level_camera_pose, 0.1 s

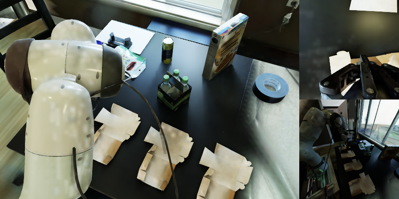R -312 920 634, -20 98 -4, -35 -11 -93, 0. Camera 955, 0 81 58, 100 0 0
R422730408480598496465489407000

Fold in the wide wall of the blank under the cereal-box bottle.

R414731411482598494466488407000
